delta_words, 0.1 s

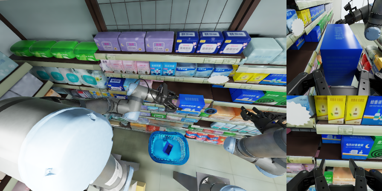R 567 629 282, 12 42 90, 99 -1 -13, 56. L 166 576 306, 91 39 -13, -14 0 -99, 63. Camera 765, -8 83 55, 100 10 0

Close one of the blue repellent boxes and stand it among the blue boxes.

R right 14 down 9 near 15 tipaway 1 cw 3 open 1 L right 0 close 40
